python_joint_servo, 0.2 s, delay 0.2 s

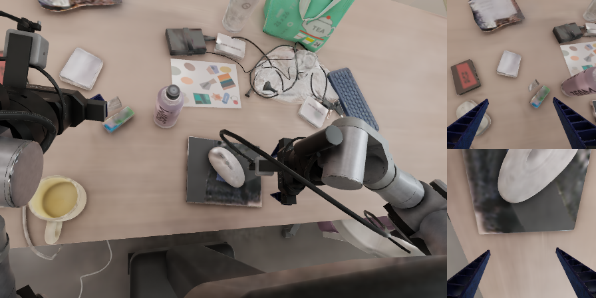R joints -33 -45 44 -127 -48 104 -106, 241 -162 60, -1 5 -100, 99 -10 -2, 103. L joints -3 30 24 -133 44 89 87, 391 323 191, 67 -14 -73, -12 -99 8, 103. Camera 154 202 702, 23 -32 -92, -7 -95 31
right.servo_j([-0.573, -0.777, 0.760, -2.223, -0.845, 1.820, -1.855])
right.gripper.move(0.103)
left.servo_j([-0.047, 0.522, 0.419, -2.320, 0.768, 1.557, 1.510])
left.gripper.move(0.103)

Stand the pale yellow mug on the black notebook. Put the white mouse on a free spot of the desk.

right.servo_j([-0.865, -0.618, 0.863, -2.112, -0.978, 1.913, -1.247])
right.gripper.move(0.096)
left.servo_j([-0.005, 0.820, 0.342, -2.410, 0.956, 1.909, 0.907])
